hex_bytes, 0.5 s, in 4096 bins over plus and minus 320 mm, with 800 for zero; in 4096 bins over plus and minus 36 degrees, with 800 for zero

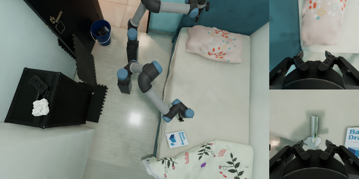R 459 1332 45, 0 100 0, 14 0 -99, 85. L 674 1125 1075, 20 98 -3, -19 1 -98, 85. Camera 1881, 0 97 23, 100 0 0

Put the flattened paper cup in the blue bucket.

8058007FF8008008000007BC8007D881F7E47C0003
